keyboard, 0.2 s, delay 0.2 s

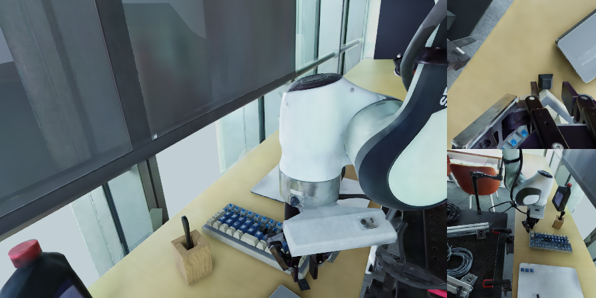R 109 416 356, -1 100 0, -99 -1 -11, 32. Camera 450, -4 41 91, 100 9 0

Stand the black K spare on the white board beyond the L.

> f5
